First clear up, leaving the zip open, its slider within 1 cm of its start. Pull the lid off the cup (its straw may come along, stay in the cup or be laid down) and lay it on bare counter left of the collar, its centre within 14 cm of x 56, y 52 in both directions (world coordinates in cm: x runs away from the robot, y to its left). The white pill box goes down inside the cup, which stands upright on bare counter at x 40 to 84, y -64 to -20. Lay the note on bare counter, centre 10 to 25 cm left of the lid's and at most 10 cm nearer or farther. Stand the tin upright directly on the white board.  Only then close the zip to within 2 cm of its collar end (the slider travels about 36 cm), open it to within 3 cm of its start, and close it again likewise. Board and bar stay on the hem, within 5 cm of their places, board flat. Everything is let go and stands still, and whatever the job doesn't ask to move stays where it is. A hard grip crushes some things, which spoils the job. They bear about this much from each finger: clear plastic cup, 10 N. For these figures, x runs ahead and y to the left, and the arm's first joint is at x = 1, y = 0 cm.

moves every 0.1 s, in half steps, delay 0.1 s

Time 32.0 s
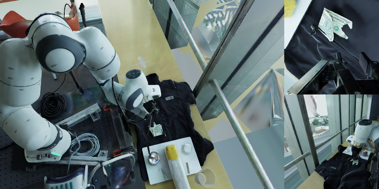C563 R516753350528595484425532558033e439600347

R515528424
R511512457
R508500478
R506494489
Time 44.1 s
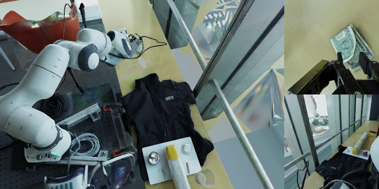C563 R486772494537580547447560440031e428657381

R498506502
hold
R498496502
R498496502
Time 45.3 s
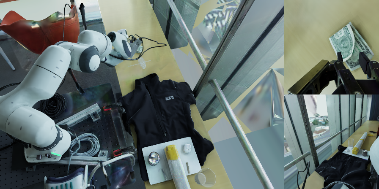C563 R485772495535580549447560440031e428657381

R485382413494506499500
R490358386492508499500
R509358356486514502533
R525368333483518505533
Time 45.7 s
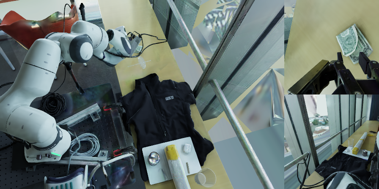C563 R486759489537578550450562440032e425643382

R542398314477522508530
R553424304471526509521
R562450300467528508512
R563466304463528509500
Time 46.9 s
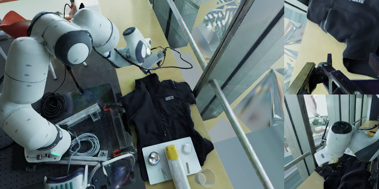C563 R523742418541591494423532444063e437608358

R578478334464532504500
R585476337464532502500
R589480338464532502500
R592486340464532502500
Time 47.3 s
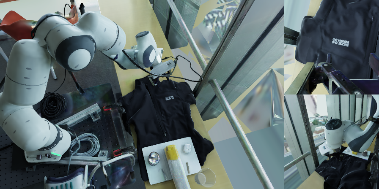C563 R534740393536589472414520452063e441607354

R594500341466532502500
R594512341464532500500
R592526342464532500500
R588536344464532500500
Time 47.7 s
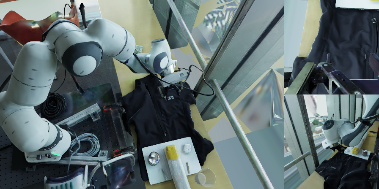C563 R546740368528583452408510463063e447613352

R583550347465532500500
R579560350465530498500
R572576355465528498500
R566586358465528498500
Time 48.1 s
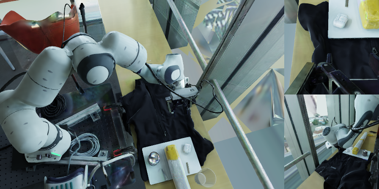C563 R556748345518575436403503476063e456626352

R556590378469524497500
R550588394471520497500
R542566426477516496500
R536544449483512495500
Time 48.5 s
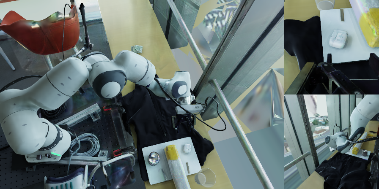C563 R561763325508565425401498487063e463646349

R530516476489508494500
R525494492491504494500
R520482497493502493500
R516478497493502493500
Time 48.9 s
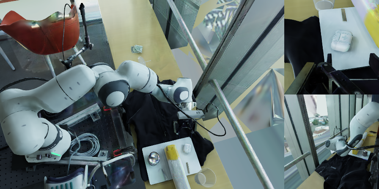C563 R563769321506562422401498490063e465657347

R513478494495504495500
R511478492493504495500
R509484492495502495500
R505490495
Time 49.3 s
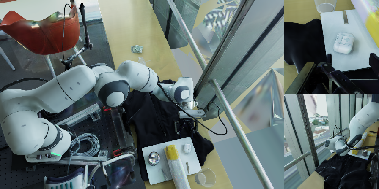C563 R565767321507561421400499491063e466658346

hold
hold
hold
hold
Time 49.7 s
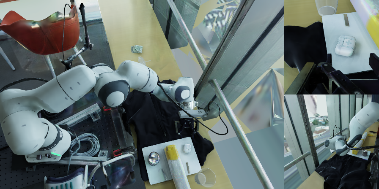C563 R565766320507560421400499491063e465658347

hold
hold
hold
hold
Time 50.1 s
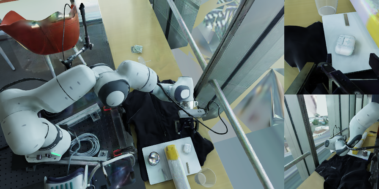C563 R565766321508560420400500491063e465658347

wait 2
R499506494
R502510489500502500500
R506518477
R510528466500504500500
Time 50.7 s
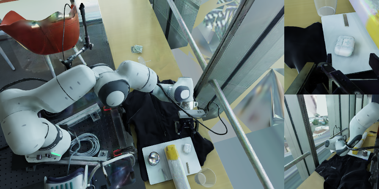C563 R565767320507560420400500491063e465658347

R513534459
R517540458
R518536464
R518534475
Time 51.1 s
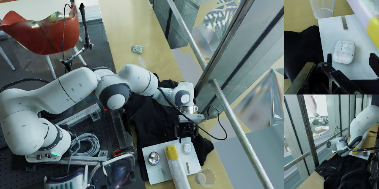C563 R565770314505558419400500493063e466661345

R520526484
R519522493506498499500
R518516499506498499500
R516512501506498499500
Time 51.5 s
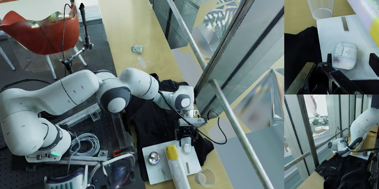C563 R565773310504558419400500494063e467664343

R517510503506498499460
R515510503506498499460
R515510503506498499460
R514512502506498499460
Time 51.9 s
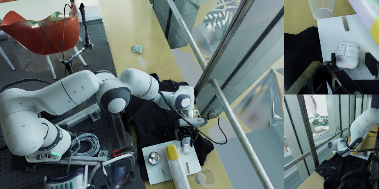C563 R565773310505558419400500494046e467664343

R513510502504498499460
R508510501504498501461
R505510503504498501461
R503510504502498502461
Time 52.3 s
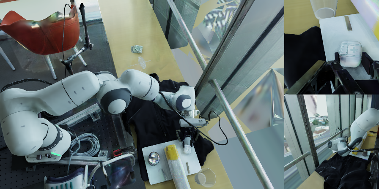C563 R567773310506559420400501494039e467665342

R501510504
R499510504
R499510504
R497510505
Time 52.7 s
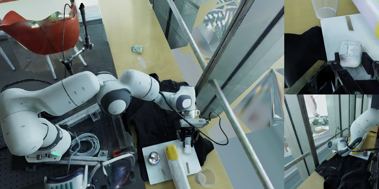C563 R567773310506559420400501493039e467665341

R497510505
R497510505
R497510505
R497510505
R497510505
R497510505
R497510505
R497510505
R497510505
R497510505
R496510503
R496510503
R496510503
R499502504
R499496506
R503476508504500501490
R507456507
R513422496514500502490
R515390481523500504490
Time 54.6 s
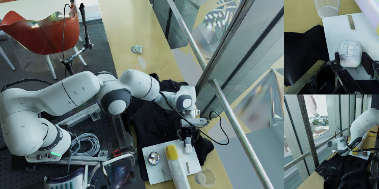C563 R569772311507561421400501492039e468663341

R515362449538502508490
R509348423552502509490
R500356398567502513490
R492368386578500515490
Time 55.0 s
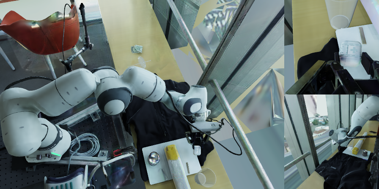C563 R578757304508574433400503491039e470648334

R488394376584498514490
R490416374588496513490
R490446388579494510490
R495466403573492509490
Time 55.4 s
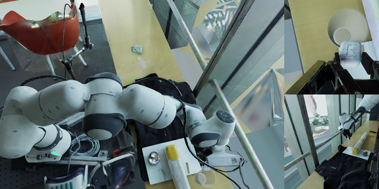C563 R582742280504595469400502494039e471630310

R498484441554492507490
R499496474538492508490
R500504510522494508490
R497508531512494508490
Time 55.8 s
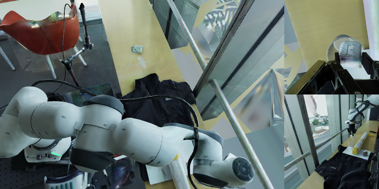C563 R582738264504600496400504493039e470630291

R495506540506494509490
R490500536503494508490
R486496527501494508490
R484496523501494508490
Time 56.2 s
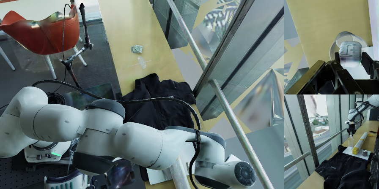C563 R584740266504600500400504493039e471633289

R487494519499496508490
R490496514499498506490
R493496507
R496498499
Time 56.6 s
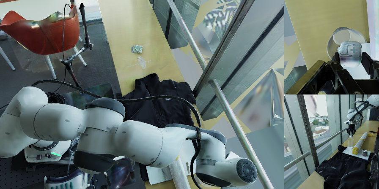C563 R582739269501600501400501490039e471633290

R495498493
R497498492
R497498494
R497498496
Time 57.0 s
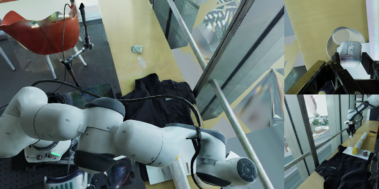C563 R582739268500600500400500490039e471633291

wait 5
R498504502
R499512504
R499530506
R499546508
R501568506
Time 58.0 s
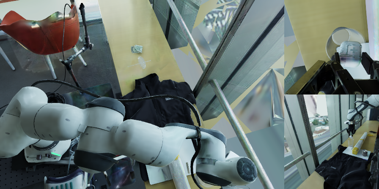C563 R582740269500600500400500490039e471634291

R505582503
R512586498
R519584493499502494490
R525572490499502492490
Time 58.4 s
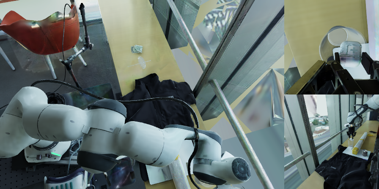C563 R579749270497600501401497490039e472638291

R526564487499502492490
R526552485499502492490
R526546485499502492490
R526536487499502492490
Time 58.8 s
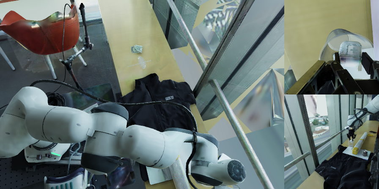C563 R579757269497600500401497490039e473643291

R525530490499502494490
R523524492501500494514
R521520492501500494509
R517518493501500494509
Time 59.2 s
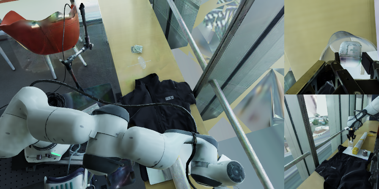C563 R581759268498600500400498490042e473647290

R515516493
R515516493
R515516493
R513516494
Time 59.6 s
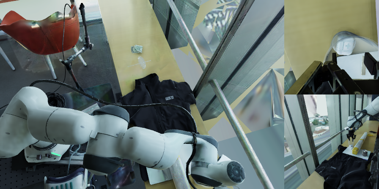C563 R581759268499600500400499490048e473647290

R510512496
R508508499
R504502501
R503498504
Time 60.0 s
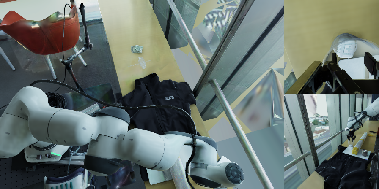C563 R582761267501600500400500491048e473650290

R501496504
R498496502
hold
hold
